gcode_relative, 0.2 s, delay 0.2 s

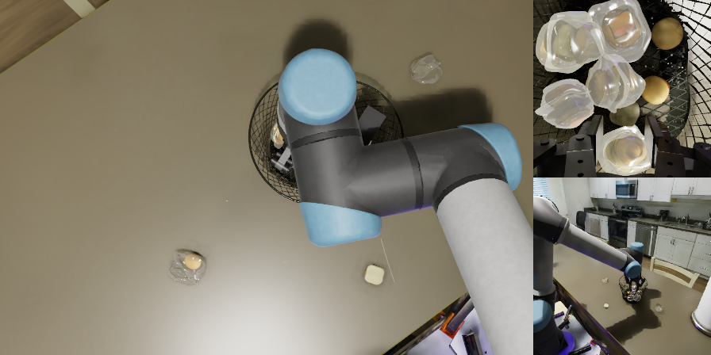R 530 -86 40, 1 -1 -100, -38 92 -1, 33. Camera 412 60 1004, 10 -7 -99, -57 -82 0

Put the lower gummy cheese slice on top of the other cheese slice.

G91 G1 X0.4 Y-0.3 Z-1.8 A0.0 B0.0 C0.0 S33.2
